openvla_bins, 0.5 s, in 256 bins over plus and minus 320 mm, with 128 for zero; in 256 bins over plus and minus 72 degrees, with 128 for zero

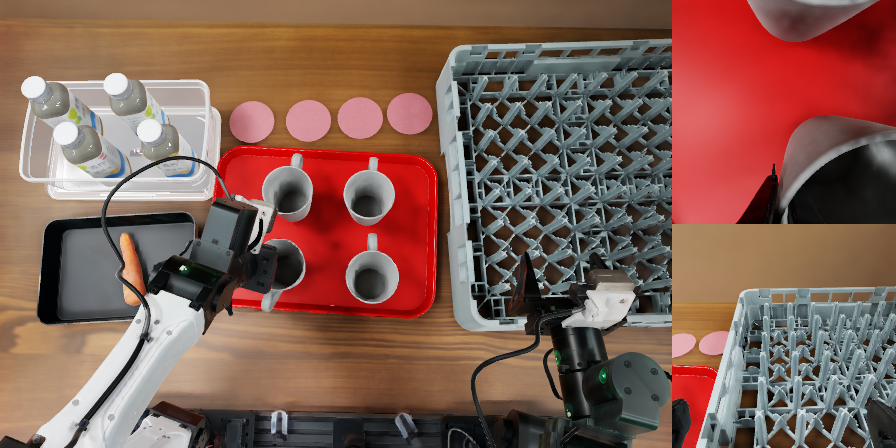R 295 51 644, 2 -88 48, 100 1 -2, 88. L -125 53 804, 18 -8 98, 96 23 -16, 7. Camera 880, -2 -23 -97

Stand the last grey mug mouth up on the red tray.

128 128 128 128 128 128 238 128 128 128 128 128 129 102
